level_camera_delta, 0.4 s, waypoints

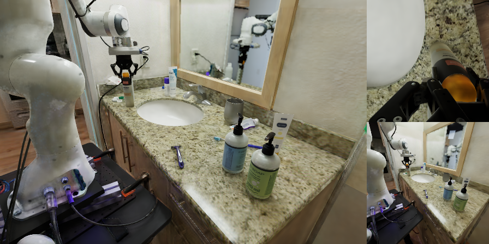R -303 252 1005, 0 100 0, -97 0 -24, 42. Camera 400, 1 44 90, 100 -1 0

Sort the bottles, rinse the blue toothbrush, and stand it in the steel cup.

R500493499501500500526
